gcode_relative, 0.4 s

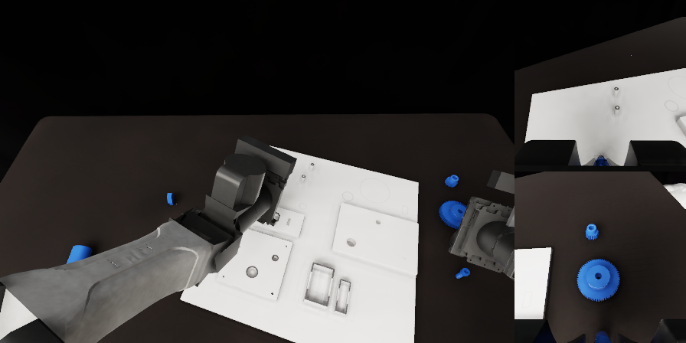R 398 -412 29, 65 -27 -71, -38 -93 0, 36. L 498 -64 39, 75 -47 -47, -53 -85 0, 11. Camera 175 -36 559, 59 0 -80, 0 -100 -1

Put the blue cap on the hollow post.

T1 G91 G1 X0.0 Y0.0 Z0.0 A0.0 B0.0 C0.0 S35.5
T2 G91 G1 X3.2 Y-2.0 Z-0.1 A-0.3 B-0.7 C0.0 S0.0
